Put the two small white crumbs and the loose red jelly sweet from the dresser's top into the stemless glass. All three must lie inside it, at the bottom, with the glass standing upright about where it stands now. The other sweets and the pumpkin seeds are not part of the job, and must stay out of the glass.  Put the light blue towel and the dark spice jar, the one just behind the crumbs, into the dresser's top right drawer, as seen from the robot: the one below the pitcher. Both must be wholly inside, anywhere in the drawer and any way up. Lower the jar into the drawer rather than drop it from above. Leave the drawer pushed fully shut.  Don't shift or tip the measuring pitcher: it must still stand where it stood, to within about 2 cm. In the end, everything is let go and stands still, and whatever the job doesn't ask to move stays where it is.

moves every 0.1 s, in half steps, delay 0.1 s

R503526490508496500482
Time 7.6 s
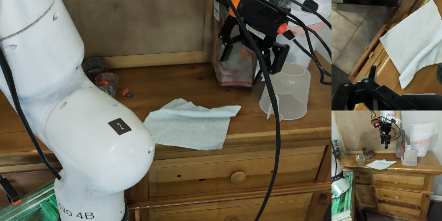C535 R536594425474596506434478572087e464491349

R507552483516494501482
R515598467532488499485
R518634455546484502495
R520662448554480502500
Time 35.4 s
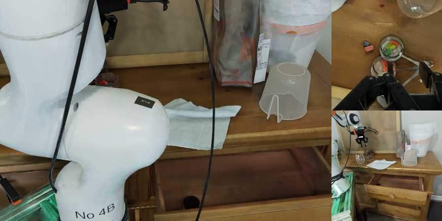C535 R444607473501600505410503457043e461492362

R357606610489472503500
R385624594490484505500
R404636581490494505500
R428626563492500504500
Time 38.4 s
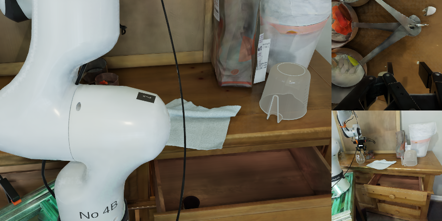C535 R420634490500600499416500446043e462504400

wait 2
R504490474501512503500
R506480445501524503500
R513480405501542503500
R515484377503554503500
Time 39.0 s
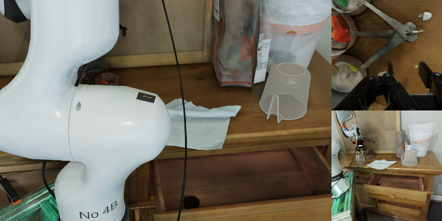C535 R422634485501600498411500454043e462502395

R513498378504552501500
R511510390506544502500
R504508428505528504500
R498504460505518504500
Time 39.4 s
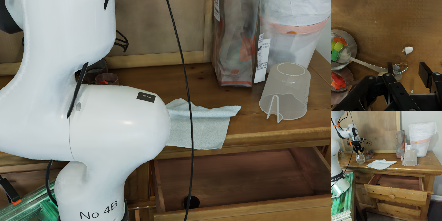C535 R425634469501600499403501474043e461497385

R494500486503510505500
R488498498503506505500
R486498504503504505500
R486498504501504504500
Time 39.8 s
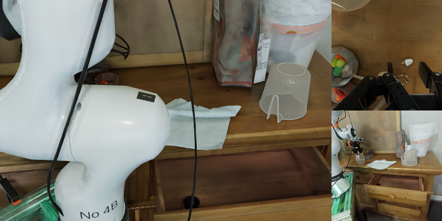C535 R425634467501600500403501478043e461496382

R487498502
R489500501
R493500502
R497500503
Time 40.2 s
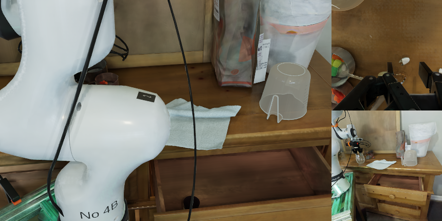C535 R424634467500600500402500479043e461496382

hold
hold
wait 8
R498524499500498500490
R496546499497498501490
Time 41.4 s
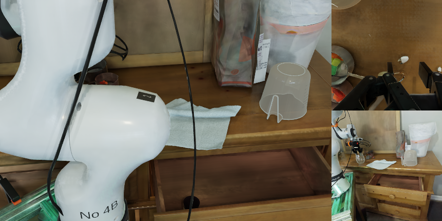C535 R424634467500600501402500479041e461496383

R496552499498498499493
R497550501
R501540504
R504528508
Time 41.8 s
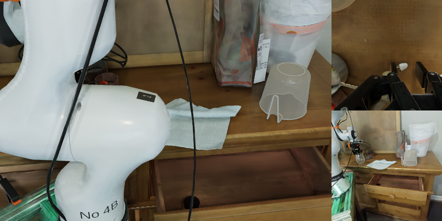C535 R423641466499600498402498479033e461497387

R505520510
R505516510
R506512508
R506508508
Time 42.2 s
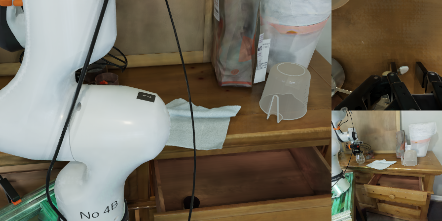C535 R423642466499600498402498479033e461498389

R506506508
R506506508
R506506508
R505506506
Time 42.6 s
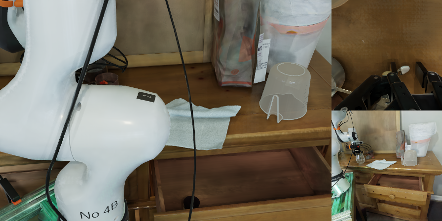C535 R423643466499600499402499479033e461498389

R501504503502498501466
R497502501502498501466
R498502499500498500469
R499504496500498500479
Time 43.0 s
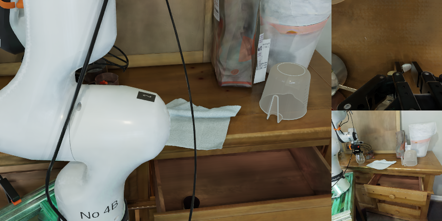C535 R423643468500600500402500478013e461499390

R499504496498500499487
R499504496498500499487
R500504494498500499487
R500504494
R500504494
R500504494
R500482494
R502460494497502501490
R504416493497504501490
R507372490497506501490
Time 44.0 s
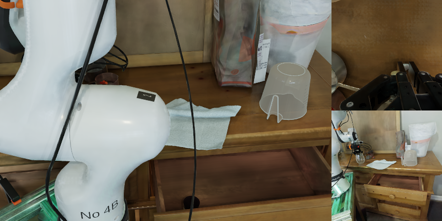C535 R423642468499600500402500479013e461498387

R517330478498506499490
R528306465
R559318430500504500490
R585340401500504500490
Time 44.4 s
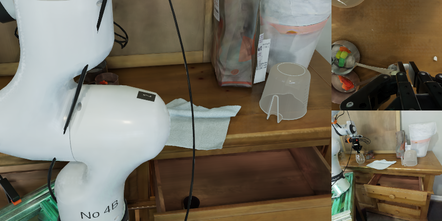C535 R425619468500600500401500483013e461493371

R608390376499504502490
R622432362499504502490
R616480364499504502490
R604510373
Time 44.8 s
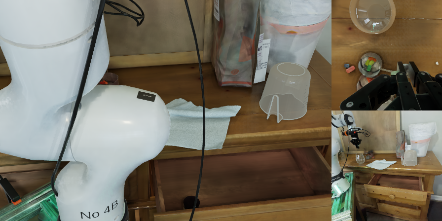C535 R441606455501600500401501487013e461492349

R579528393499502504490
R561534412
R537522442
R521510467
